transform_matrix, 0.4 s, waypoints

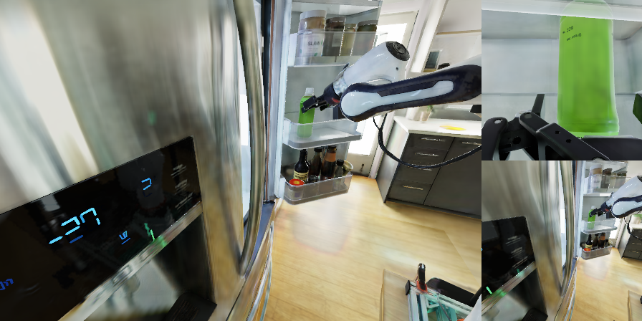R 542 -378 442, 68 -47 -56, 57 82 0, 88. Camera 322 455 607, 52 -74 -43, -82 -57 -3
matrix: -0.463 0.566 0.682 0.542 0.321 0.825 -0.466 -0.378 -0.826 0.003 -0.564 0.442; gripper: 0.088

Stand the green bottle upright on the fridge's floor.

matrix: -0.465 0.567 0.680 0.565 0.313 0.823 -0.473 -0.393 -0.828 -0.007 -0.561 0.436
